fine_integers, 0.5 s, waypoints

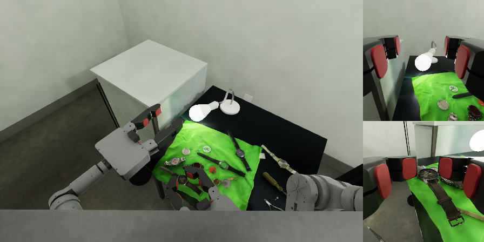R 416 18 81, 81 52 -26, 54 -84 -1, 14. L 614 61 221, 74 -68 2, -68 -74 -1, 106. Base. Camera 136 0 760, 64 1 -77, 1 -100 -1
41569,1813,8128,-21611,-6186,-16557,1444,61432,6120,22065,17693,-7046,18106,10600,0,0,0

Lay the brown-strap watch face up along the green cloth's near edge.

41745,2188,6204,-21581,-6128,-16533,541,61432,6141,22054,17728,-7125,18174,10577,1,-2,6
